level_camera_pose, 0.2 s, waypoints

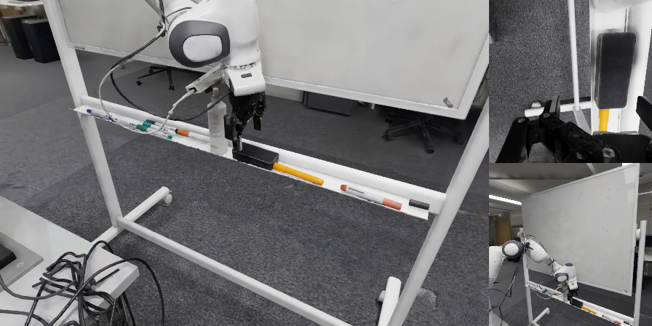R 11 389 695, 9 99 13, 54 -16 82, 88. Camera 479, 0 55 83, 100 0 0
R503597424509599513554484582088

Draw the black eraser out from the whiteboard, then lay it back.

R508601427510598515554482582088
